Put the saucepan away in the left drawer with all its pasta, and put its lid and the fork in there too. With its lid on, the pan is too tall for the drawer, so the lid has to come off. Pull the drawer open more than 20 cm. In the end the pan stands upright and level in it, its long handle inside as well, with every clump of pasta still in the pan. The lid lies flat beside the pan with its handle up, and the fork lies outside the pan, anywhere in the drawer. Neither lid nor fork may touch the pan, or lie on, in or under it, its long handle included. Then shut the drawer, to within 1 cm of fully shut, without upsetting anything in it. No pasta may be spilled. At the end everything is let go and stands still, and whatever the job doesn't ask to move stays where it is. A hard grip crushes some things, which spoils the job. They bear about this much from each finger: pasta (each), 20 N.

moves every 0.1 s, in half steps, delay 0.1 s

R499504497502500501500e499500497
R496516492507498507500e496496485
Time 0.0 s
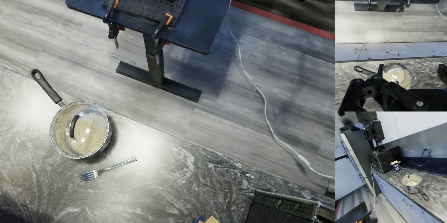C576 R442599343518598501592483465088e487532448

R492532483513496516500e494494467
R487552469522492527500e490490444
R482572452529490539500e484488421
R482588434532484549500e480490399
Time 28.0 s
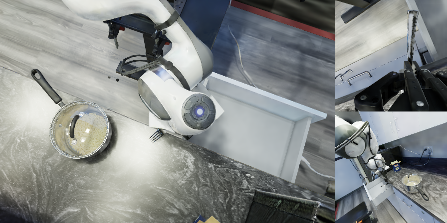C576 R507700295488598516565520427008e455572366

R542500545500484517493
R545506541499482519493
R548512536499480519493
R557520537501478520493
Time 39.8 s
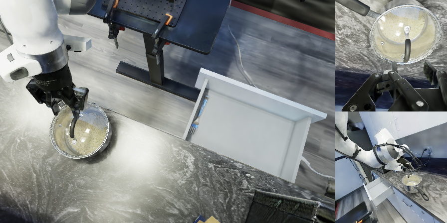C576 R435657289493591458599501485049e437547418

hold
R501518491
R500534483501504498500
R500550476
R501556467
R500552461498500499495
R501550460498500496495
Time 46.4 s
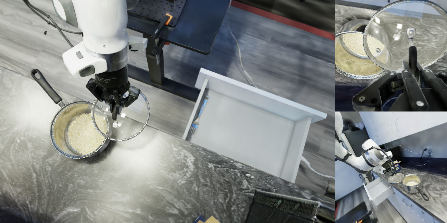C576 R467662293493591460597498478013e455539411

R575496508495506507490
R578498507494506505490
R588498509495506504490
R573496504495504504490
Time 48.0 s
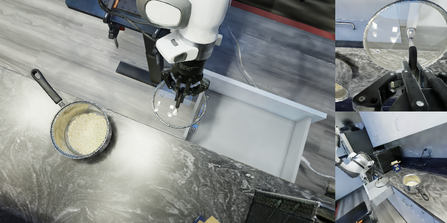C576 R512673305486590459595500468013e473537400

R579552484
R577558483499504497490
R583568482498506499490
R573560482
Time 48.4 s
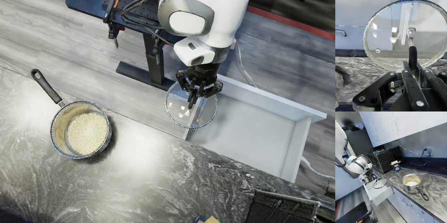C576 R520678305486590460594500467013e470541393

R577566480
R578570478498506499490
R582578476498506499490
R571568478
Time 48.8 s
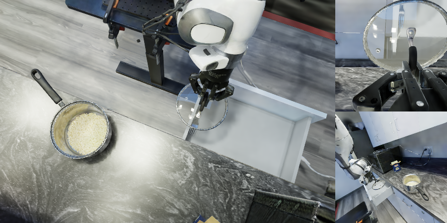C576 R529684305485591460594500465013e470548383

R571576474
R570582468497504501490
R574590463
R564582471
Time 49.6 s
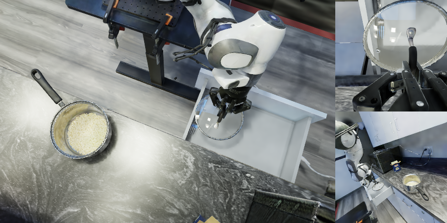C576 R547700298486591460593498463013e475566364

R547596460
R543602454
R539604449
R527612443
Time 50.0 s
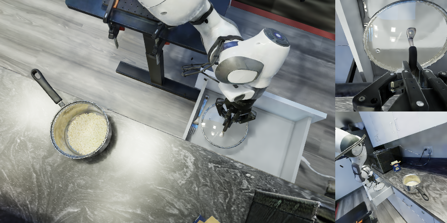C576 R552708291487591460593497462013e479575358

R516618441
R508608452500500507490
R500606454500498507490
R497602459501496506490
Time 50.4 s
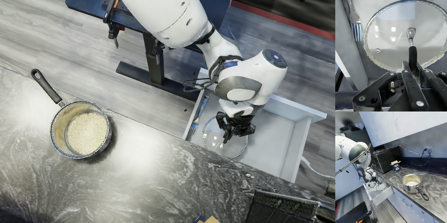C576 R553716283486591460592496461013e481584354

R497592469500496507490
R500590476499496504490
R502586482499494504490
R505582486499494504490
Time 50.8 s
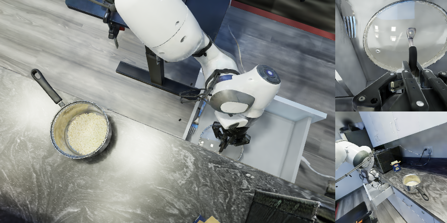C576 R550723276486591460591497460013e481592352

R506576495501494506490
R507572500501494506490
R507570505501494506490
R505570506500494507490
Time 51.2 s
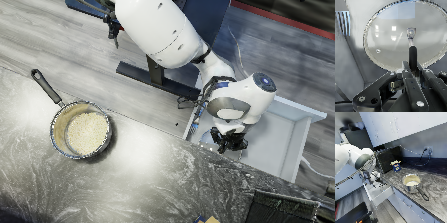C576 R549726273486591460591496460013e481596351

R505570506500494507490
R508566510500494507490
R508566510501494506490
R505566511501494506490
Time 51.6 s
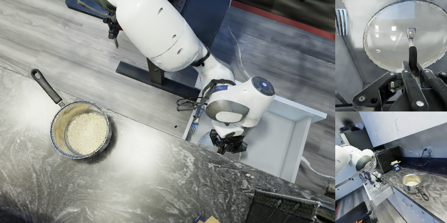C576 R549728271486591460591496460013e482598350

R505564513500494507537
R506562516500494507537
R506560519500494507537
R506560523503494507527
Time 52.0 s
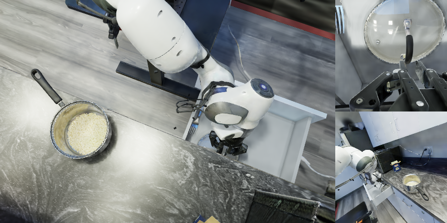C576 R549729269486590459591496460033e482599350

R504562527503494507518
R502564528503494507509
R504560527503496507500
R504546519
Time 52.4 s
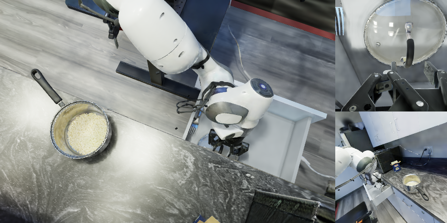C576 R550733272486590460593498463051e483601350

R502524508
R498506499
R496494495
R495490497
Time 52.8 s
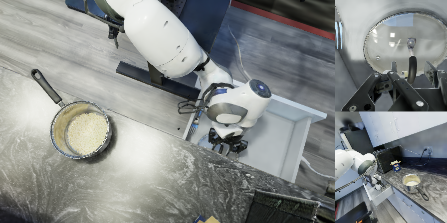C576 R550738273486591460593499463051e484605349

R497492501
R499492504
R499492504
R499492504
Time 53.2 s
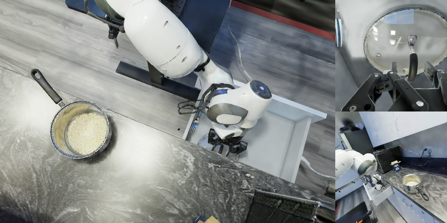C576 R550737272485590460593499462051e485605349

R499494504
R497496505
R497496505
R497496505
R497496505
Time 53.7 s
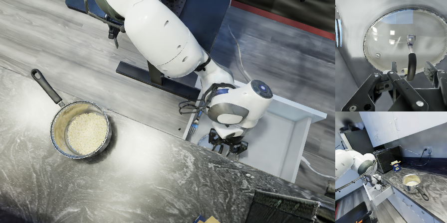C576 R550737272485590460592499462051e485605349

R496498502
R496498502
R496500502
R497502501
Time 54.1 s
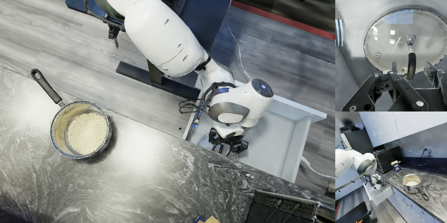C576 R550736273484590460593499462051e485604349

R496502499
R496502499
hold
hold
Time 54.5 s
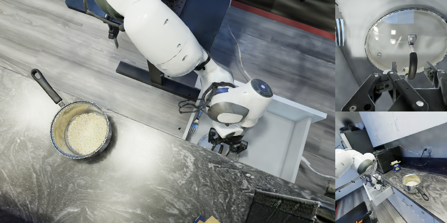C576 R550736273484590460592499462051e484604350

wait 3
R506480509
R509460518
R514422536
R514390551
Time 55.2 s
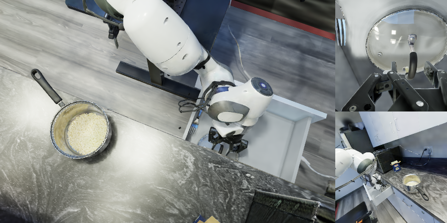C576 R550734274485590459593499463051e484601350

R500368568
R483358578
R454356578
R433360573
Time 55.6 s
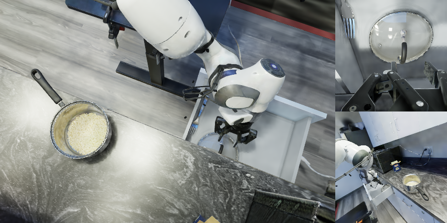C576 R552715282486590459593497463051e479585354

R409366559
R397370548
R395376540
R400378533
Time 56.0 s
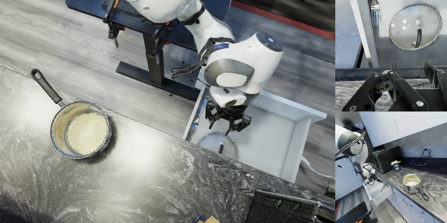C576 R540700288484590459592499461051e472569363

R417392526
R435406521
R467432513
R493454507
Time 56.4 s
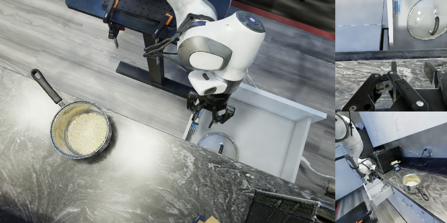C576 R526687291483590460592500460051e466556374

R512470501
R519476496501496496500
R522478493501496496500
R517480490501496496500
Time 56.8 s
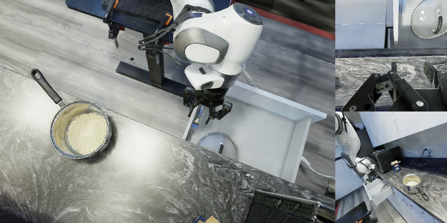C576 R524684293483590460592500461051e466553378

R510486490
R503492488
R501498491
R501500496
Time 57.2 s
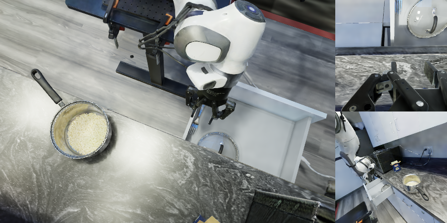C576 R526682292484590460593499462051e466552379

hold
R503504499
R503504499
R503504499
R503504499
R503504499
R503504499
R503504499
R503504499
hold
R499502497e498502499
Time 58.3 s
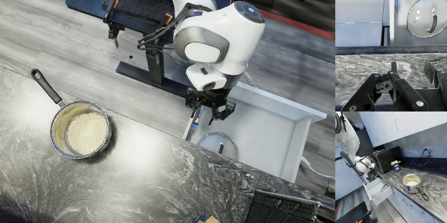C576 R526682292485590460593499462051e466552379

R490500493e497502501
R476498486502500504500e494500501
R457496478505500506500e491502503
R437496471509502508500e486502503
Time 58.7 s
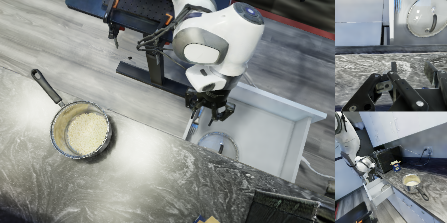C576 R525682290485591461593499462051e465552379

R419494466510502510500e481504504
R406494464514502512500e478504504
R394494464515502513500e475506505
R384494464518502512500e473508504
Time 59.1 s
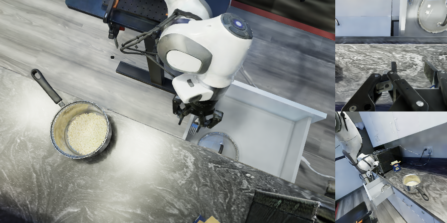C576 R514680285482592465592504462051e462553379

R376494466521500512500e471508504
R366492469524500511500e468510505
R361492473526498508500e467510506
R358490478527498504500e464510507
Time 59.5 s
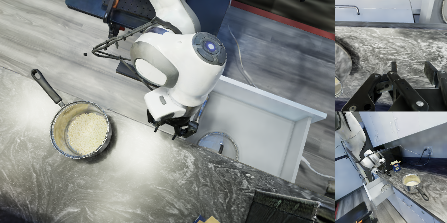C576 R493678279477594476592513463051e457554381

R356490484528496502500e463510508
R354490490527494499500e462512510
R354488497528494495500e462512513
R357488504527492492500e462512513
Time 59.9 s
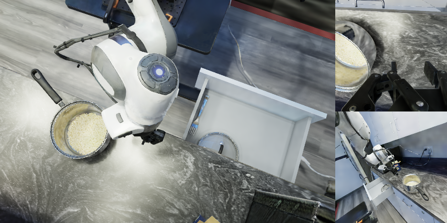C576 R474676277478597486593516466051e452555383

R361486509527490489500e464512514
R366484512525488485500e464512514
R371484516521488483500e465512515
R377482520518488481500e464512517
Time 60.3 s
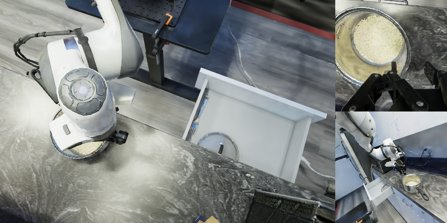C576 R450673277487599497596512474051e446556386

R383482522515486479500e466512518
R391480525513486477500e469512517
R398480525509486477500e470512516
R405480525506486477500e471510517
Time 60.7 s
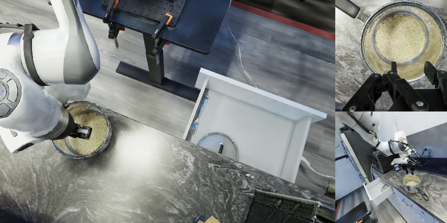C576 R432670279499600501598501481051e440557390

R415480524503484478500e474510516
R423480525502486479500e478510514
R433480524501486481500e479508513
R441482523501488484500e482508512
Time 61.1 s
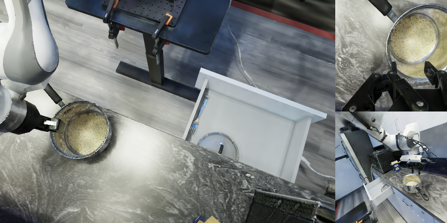C576 R421667282509600500599491488051e437558392

R449484521500490486500e484508509
R460488519501492488500e488506507
R469492517501492491500e492504504
R481496516502494494500e496504502
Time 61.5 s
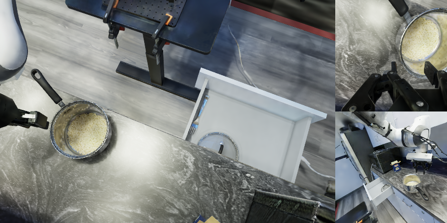C576 R413664283516599497598484493051e434559394

R490498515505498496500e498502499
R495500514507500497500
R498502513506500499500
R498502513506500499500
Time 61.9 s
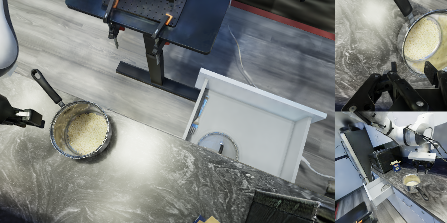C576 R411663283518598497598482495051e434559395

R498502513506500499500
R499502512
R497502508
R498500503
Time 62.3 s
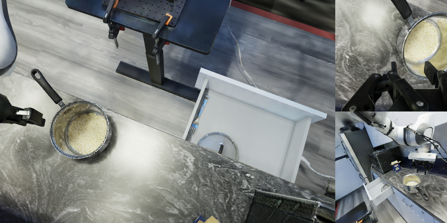C576 R411663285519598498598481495051e434559395

hold
hold
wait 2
R506524499
R508546498
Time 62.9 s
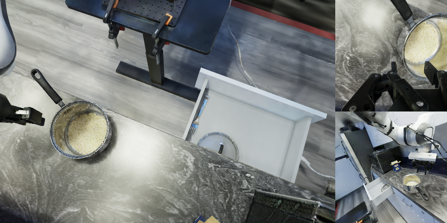C576 R411663285519598499598481495051e434560394

R509568497500500500495
R511584495499500502495
R509586494496500502494
R507584493497500505500
